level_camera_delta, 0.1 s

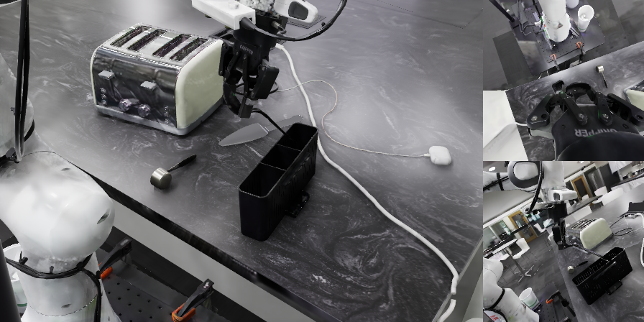R -11 484 802, -26 93 -24, -53 7 85, 55. Camera 738, 0 60 80, 100 0 0

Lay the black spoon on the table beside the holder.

R498496496496502502460
